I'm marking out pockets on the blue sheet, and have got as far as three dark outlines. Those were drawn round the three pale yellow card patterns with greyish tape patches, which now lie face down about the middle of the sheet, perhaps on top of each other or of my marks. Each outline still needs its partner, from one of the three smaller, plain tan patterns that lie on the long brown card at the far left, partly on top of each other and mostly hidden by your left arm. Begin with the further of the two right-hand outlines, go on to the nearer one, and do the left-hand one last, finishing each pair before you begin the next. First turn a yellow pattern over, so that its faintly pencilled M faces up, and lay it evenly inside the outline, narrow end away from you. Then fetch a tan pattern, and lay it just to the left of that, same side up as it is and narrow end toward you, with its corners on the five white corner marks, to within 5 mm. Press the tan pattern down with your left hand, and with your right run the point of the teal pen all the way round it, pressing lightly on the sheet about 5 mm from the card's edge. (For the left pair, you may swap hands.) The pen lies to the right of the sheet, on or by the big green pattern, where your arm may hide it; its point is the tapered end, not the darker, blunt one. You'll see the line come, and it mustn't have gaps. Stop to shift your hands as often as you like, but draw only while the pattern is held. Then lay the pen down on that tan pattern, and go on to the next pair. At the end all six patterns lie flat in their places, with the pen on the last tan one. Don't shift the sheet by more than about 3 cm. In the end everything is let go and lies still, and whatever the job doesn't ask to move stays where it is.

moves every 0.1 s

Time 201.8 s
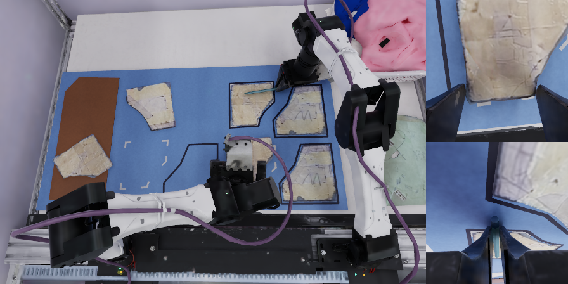C571 R539712363487599495518498402006 L504705288509576564600492495078

L498513507508495506500
L497513508508495506500
L498513508508495505500
L497512509508496505500
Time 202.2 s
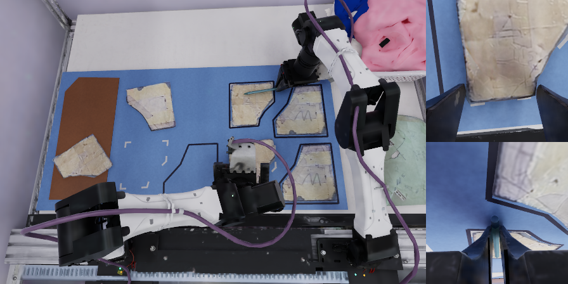C571 R539712363487599495518498402006 L505707287508576564600492496078

L495510509508496505500
L495508510508496505500
L495507511508496505500
L494507511508497505500
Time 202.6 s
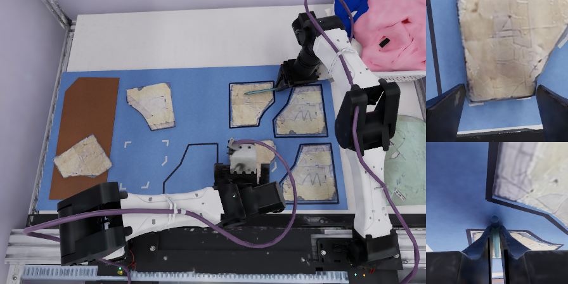C571 R539712363487599495518498402006 L505708287508576564600492497078

L494507511508497506500
L494506510508497505500
L495503508507498504500
L497498507506498501500
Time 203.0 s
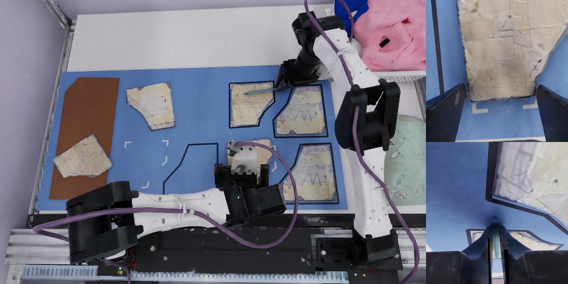C571 R539712363487599495518498402006 L504710288503574568600497498078

L498496505504499500500
L498498503
L498499501
hold
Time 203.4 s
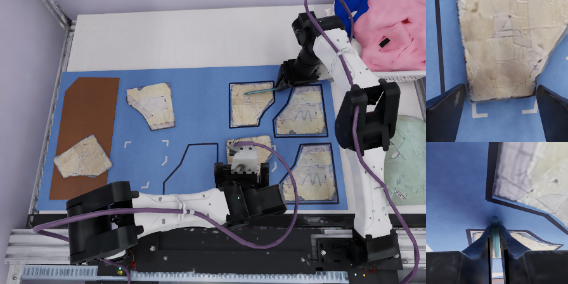C571 R539712363487599495518498402006 L504709290503571570600497499078

L498500499
L498501499
L498500499
L498500499
L498501499
L498500499
L498500499
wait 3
R500489500 L502502494499502501500
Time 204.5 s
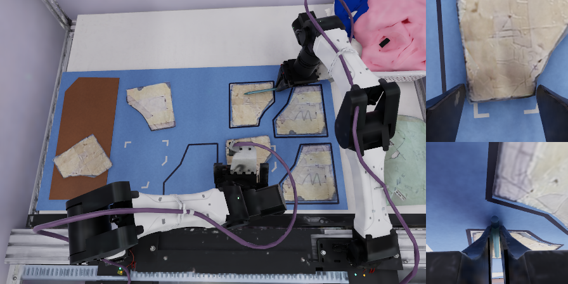C571 R539712363487599495518498402006 L504709289503571570600497499077

R501479500 L504504488499504502500
R501473500 L506506485499505502500
R501474498 L506508483498506503500
R501486494 L504509485498505503500
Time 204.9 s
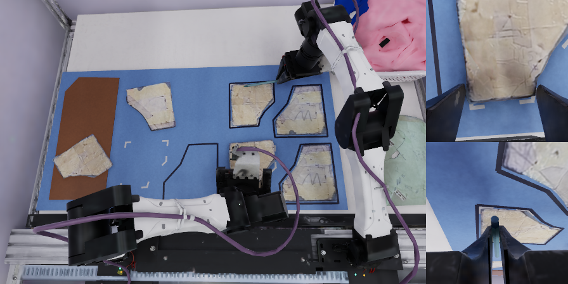C571 R538703365486599499518502402006 L505709286506571570600497495077

R502497492496500499500 L503510488498504504500
R502506492495500499500 L501510491499503504500
R501509494496500499500 L500510493499502504500
R501509496497500499500 L499510495499501504500
